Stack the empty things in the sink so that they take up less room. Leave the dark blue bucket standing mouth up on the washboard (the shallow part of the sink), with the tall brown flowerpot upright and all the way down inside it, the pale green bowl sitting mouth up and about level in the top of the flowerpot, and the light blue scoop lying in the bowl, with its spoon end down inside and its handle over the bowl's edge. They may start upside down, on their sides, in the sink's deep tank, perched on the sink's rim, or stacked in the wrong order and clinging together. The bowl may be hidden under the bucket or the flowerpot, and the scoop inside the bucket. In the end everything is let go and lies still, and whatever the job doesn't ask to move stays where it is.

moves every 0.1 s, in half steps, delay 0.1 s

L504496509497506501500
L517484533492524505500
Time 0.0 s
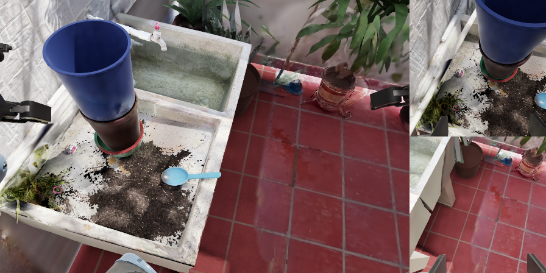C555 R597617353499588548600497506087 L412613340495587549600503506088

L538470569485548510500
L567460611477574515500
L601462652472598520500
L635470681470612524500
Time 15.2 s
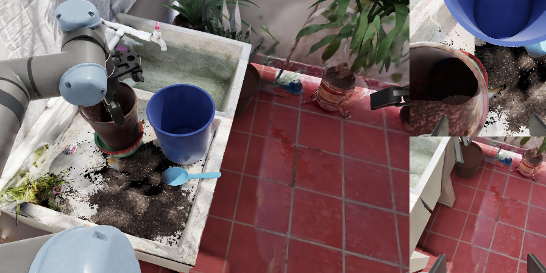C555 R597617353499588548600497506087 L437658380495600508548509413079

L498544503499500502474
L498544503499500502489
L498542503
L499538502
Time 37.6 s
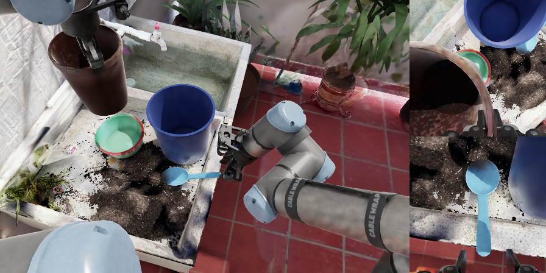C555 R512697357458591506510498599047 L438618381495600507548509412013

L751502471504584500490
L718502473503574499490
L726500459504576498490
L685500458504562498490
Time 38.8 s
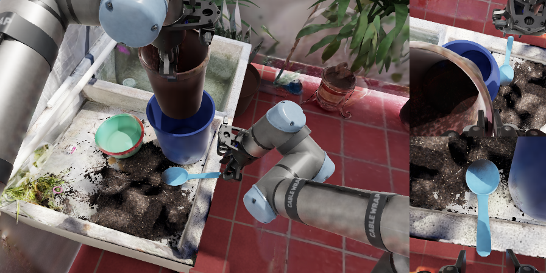C555 R512697357458591506510498599047 L481618374500599511499511401013

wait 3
L500520504
L499572513
L501642519
L500712516
L500756504
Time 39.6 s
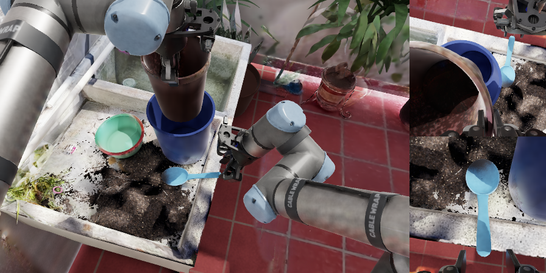C555 R512697357458591506510498599047 L482625376500599511498511401013

L498710499
L497702485
L496658479
L497612482
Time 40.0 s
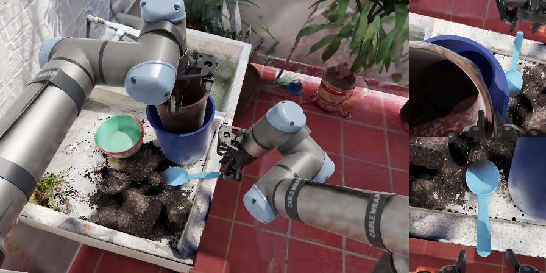C555 R512697357458591506510498599047 L482652376500599511499511401013

L496572486
L498540492
L499520495
L499508497
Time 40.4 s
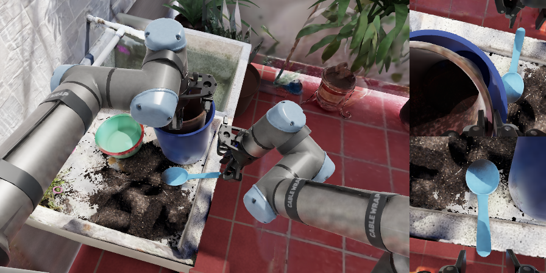C555 R512697357458591506510498599047 L481663374500599511499511401013

hold
L500494500
L501492503
L501492503
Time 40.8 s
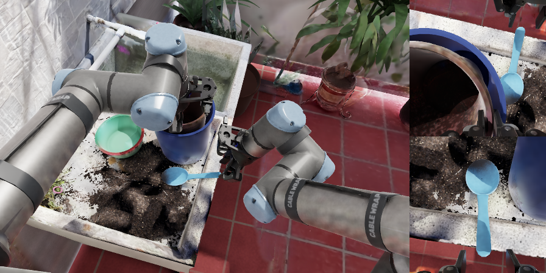C555 R512697357458591506510498599047 L481664374500599511499511401013

L501492503
L501494503
hold
hold
hold
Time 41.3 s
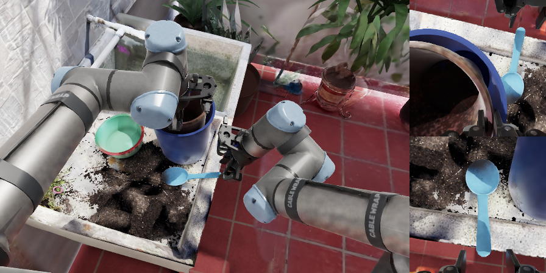C555 R512697357458591506510498599047 L481663374500599511499511401013

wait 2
L499510497
L499516497
L499524497
L500528500
L500522500
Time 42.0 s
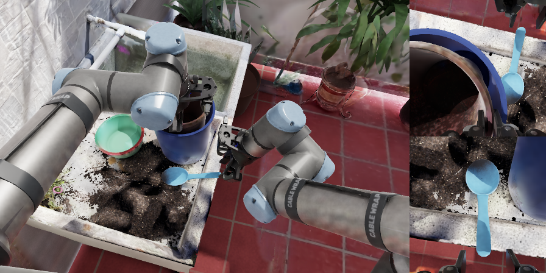C555 R512697357458591506510498599047 L481665374500599511499511401013

L500516500
L500510500500500500515
L500506500500500500515
L500504500500500500515
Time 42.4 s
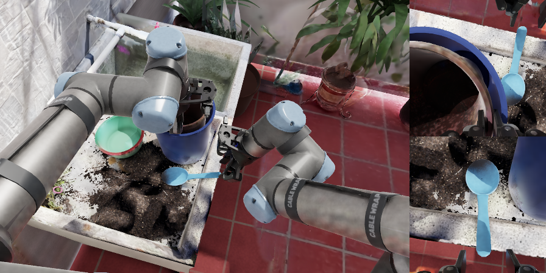C555 R512697357458591506510498599047 L481667374500599511499511401013

L500502500500500500515
L499502497500500500505
hold
hold
